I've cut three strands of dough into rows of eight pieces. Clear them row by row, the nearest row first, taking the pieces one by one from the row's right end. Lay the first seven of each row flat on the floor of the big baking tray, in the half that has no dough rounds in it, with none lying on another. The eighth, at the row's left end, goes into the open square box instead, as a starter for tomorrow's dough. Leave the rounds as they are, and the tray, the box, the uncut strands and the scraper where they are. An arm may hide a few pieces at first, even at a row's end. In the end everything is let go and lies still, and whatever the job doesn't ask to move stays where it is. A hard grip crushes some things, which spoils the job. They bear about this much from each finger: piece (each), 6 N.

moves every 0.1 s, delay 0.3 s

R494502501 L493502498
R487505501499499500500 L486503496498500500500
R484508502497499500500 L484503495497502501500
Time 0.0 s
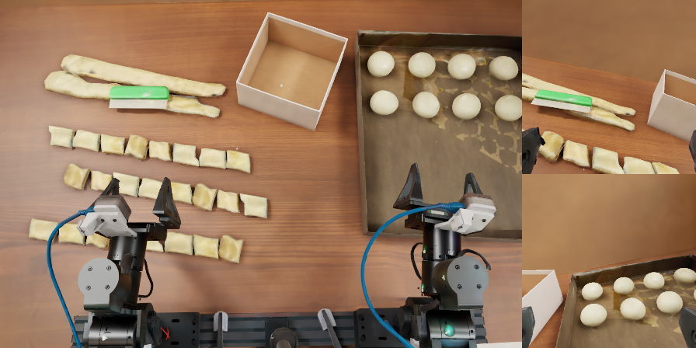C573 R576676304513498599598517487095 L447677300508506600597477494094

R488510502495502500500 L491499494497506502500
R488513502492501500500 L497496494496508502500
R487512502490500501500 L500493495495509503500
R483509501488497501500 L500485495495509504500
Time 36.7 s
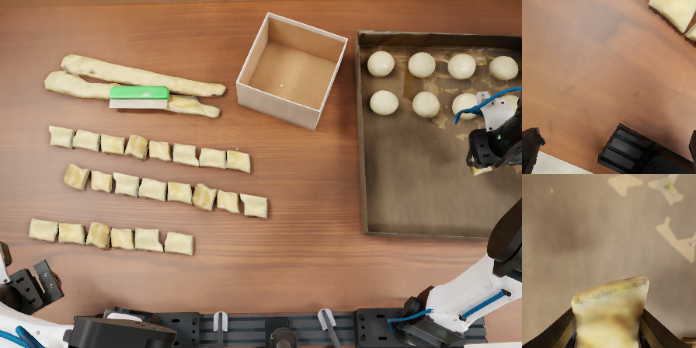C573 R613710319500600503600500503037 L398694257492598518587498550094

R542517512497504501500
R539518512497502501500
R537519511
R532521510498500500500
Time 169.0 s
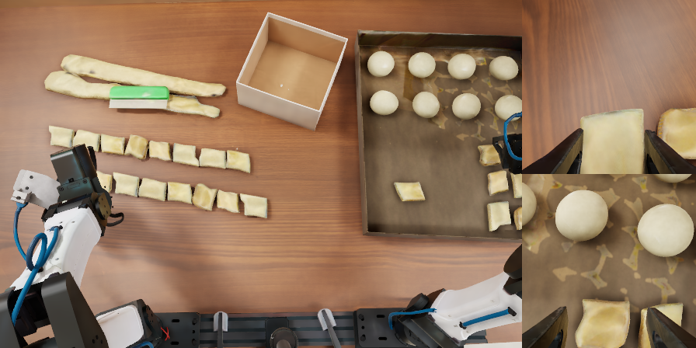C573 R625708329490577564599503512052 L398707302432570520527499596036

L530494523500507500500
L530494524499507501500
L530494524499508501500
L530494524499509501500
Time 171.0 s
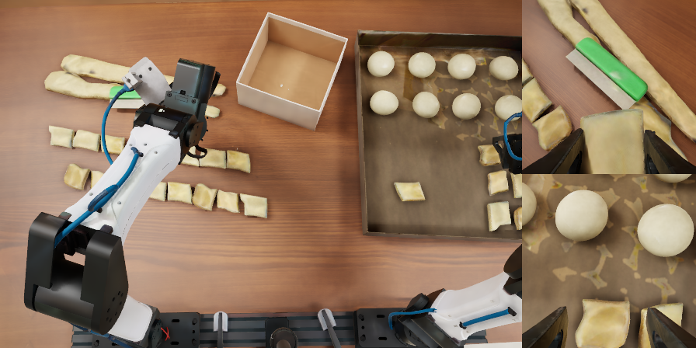C573 R625708329490577564599503512052 L451687345455569557577497564036

L541502519496513501500
L542503519496512501500
L542503519496512501500
L542506518496512501500
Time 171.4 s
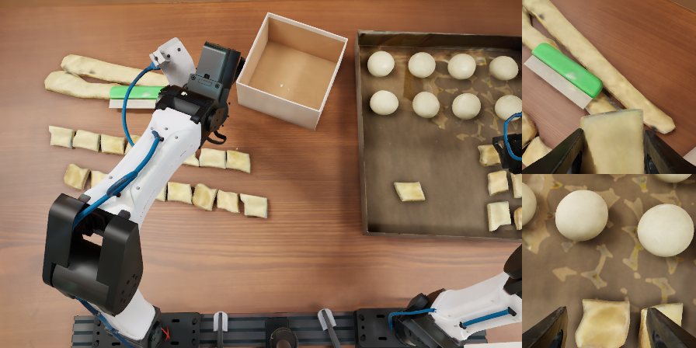C573 R625708329490577564599503512052 L463685352463570561584498554036

L542508518496512501500
L542511518496511501500
L543513519496511502500
L543514519496511502500
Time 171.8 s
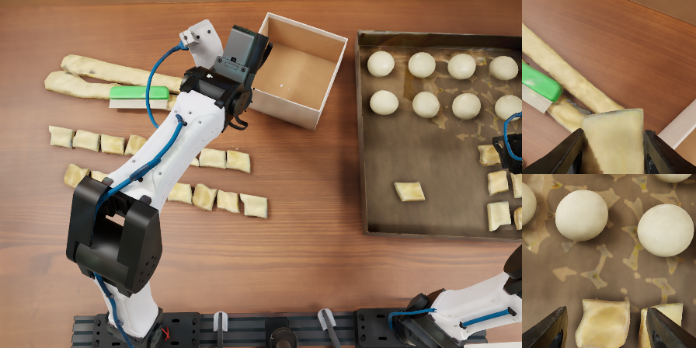C573 R625708329490577564599503512052 L476682359469570565590498544036

L542514519496511502500
L529514512496508501500
L526515511496507501500
L524516512496507501500
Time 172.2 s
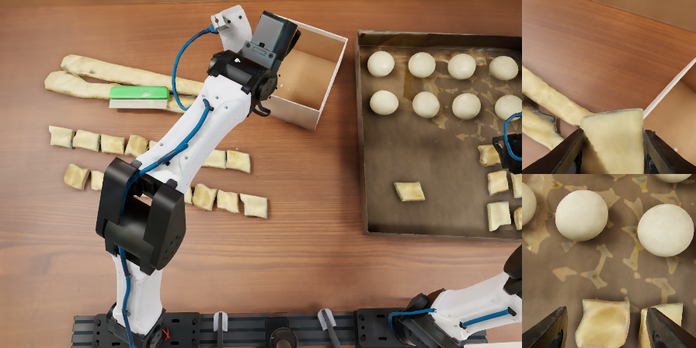C573 R625708329490577564599503512052 L489682366475570567593499536036

L526517513497507501500
L524520510496507501500
L521520508496506501500
L518518507496505501500
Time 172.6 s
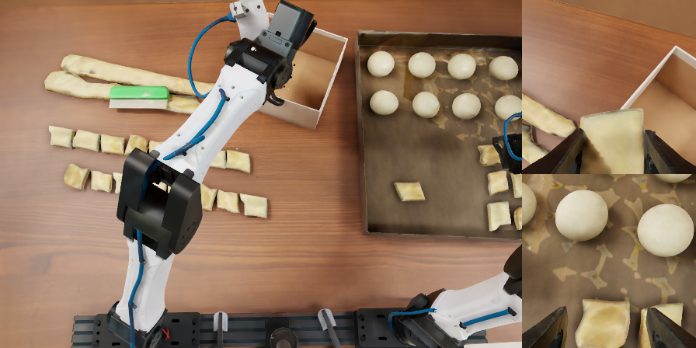C573 R625708329490577564599503512052 L496682371479570568595499531036

L515518505497505501500
L514517504497504501500
L513518504497504501500
L514518504497504501500
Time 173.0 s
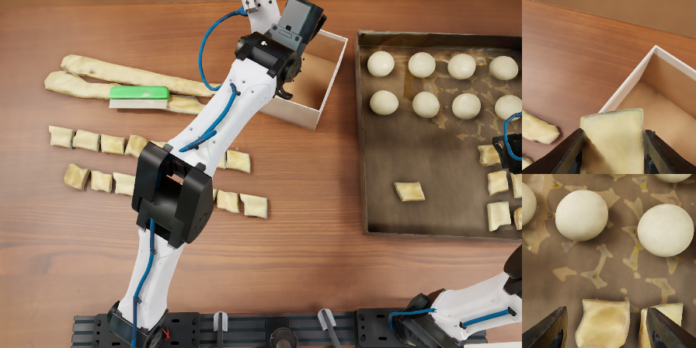C573 R625708329490577564599503512052 L500684374481571568596500528036

L513520503496504502500
L512519502496504502500
L510517500497503501500
L508516499497503501500
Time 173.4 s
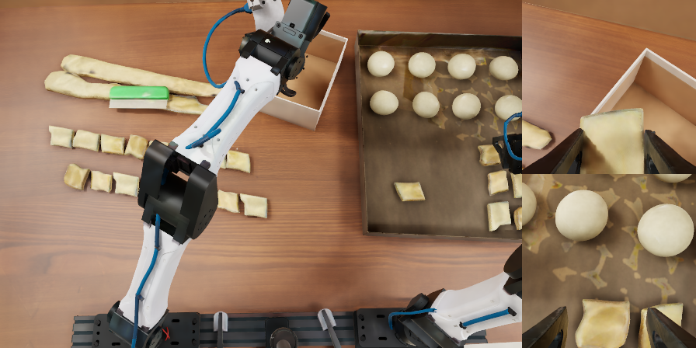C573 R625708329490577564599503512052 L502685376482571568596500526036

L507515498497503501500
L507515498497503501500
L507515498497503501500
L507515498497502501500
